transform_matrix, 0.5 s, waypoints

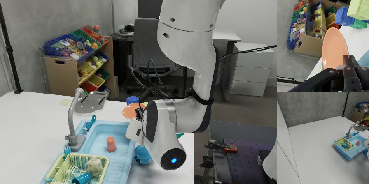R 481 -166 184, 42 -88 -23, -38 6 -92, 3. Camera 335 552 652, 19 -88 -44, -98 -21 0
matrix: -0.823 -0.379 0.423 0.481 -0.479 0.064 -0.875 -0.166 0.305 -0.923 -0.234 0.184; gripper: 0.003

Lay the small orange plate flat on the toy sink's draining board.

matrix: -0.365 -0.369 0.854 0.480 -0.923 0.027 -0.383 0.011 0.118 -0.929 -0.351 0.162; gripper: 0.000
